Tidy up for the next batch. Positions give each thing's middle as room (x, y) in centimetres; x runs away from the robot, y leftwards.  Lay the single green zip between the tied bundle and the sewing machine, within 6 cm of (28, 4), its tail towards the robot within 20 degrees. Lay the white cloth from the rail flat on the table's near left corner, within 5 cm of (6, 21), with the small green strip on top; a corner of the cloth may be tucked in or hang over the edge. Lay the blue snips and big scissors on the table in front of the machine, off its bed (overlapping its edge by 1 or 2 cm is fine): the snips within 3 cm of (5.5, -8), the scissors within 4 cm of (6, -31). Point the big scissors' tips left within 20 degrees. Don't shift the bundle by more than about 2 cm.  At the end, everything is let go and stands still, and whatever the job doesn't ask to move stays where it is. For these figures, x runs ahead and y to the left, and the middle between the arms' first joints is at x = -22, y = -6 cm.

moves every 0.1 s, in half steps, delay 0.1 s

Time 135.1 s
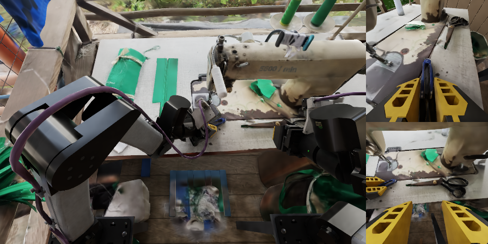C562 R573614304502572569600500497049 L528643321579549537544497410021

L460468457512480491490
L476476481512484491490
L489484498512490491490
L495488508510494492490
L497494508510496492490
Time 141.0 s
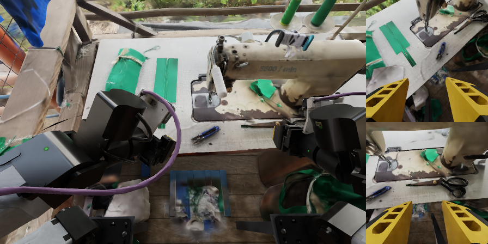C562 R573614304502572569600500497049 L489610300540575553580500440064

done
